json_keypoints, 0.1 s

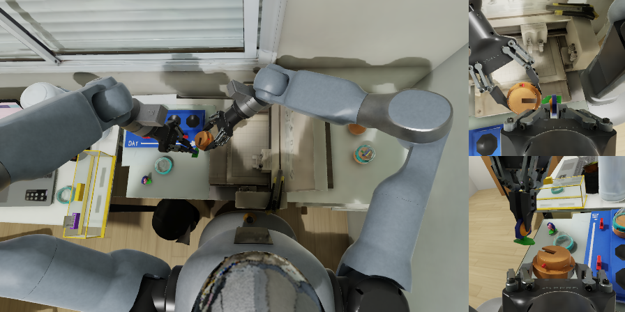R 385 150 162, -39 70 -60, 92 28 -27, 64. L 342 182 220, -14 -41 -90, -98 19 6, 11. Camera 145 9 1002, 22 5 -97, 1 -100 -5
{"right": {"points": [431.4, 65.8, 233.9, 346.4, 138.5, 173.5, 423.7, 162.0, 151.1]}, "left": {"points": [358.4, 231.5, 328.0, 327.1, 184.8, 220.9, 357.2, 178.8, 219.1]}}

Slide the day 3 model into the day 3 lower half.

{"right": {"points": [431.4, 65.8, 234.0, 365.1, 144.2, 168.1, 404.9, 156.3, 156.6]}, "left": {"points": [360.1, 230.4, 327.1, 333.8, 183.3, 219.5, 353.4, 179.3, 218.3]}}
